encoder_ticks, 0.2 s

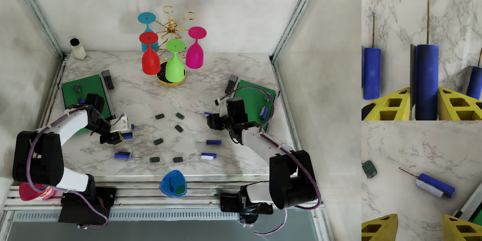R joints 18 78 38 -8 -9 3, 334 -182 89, 60 33 -73, 35 -93 -13, 41. L joints -1 82 44 -46 28 73, 236 213 57, 8 -49 -87, -98 -21 3, 22. Camera -175 -30 946, 49 0 -87, 4 -100 3
2247,2935,2483,1961,1947,2078,41,2036,2982,2553,1529,2368,2882,22

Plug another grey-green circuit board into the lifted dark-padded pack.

2325,2944,2446,2072,1959,2054,42,2036,2965,2576,1501,2364,2888,0
